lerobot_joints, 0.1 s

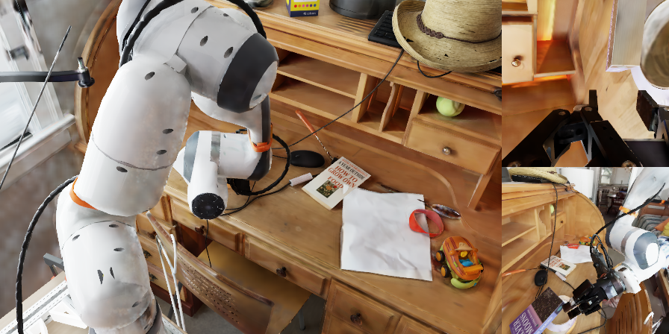R joints -28 25 40 -149 149 129 81, 479 241 108, 67 64 -37, -27 -25 -93, 39. Camera -191 -427 935, 57 44 -69, 62 -79 1
{"j1.pos": -27.7, "j2.pos": 24.6, "j3.pos": 40.3, "j4.pos": -149.2, "j5.pos": 148.9, "j6.pos": 129.0, "j7.pos": 81.2, "grip.pos": 47}

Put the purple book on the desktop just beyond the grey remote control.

{"j1.pos": -30.1, "j2.pos": 18.7, "j3.pos": 41.4, "j4.pos": -149.9, "j5.pos": 144.5, "j6.pos": 135.0, "j7.pos": 89.8, "grip.pos": 54}
